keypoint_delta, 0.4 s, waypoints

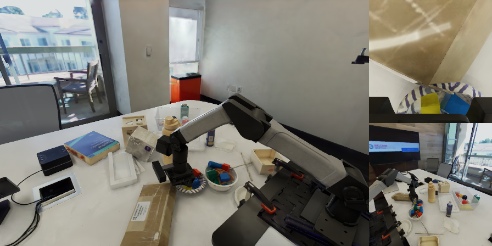R 31 575 568, -1 100 2, -43 -3 90, 38. Camera 621, 1 46 89, 100 -3 0

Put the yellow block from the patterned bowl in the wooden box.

R503506499508499492504502500
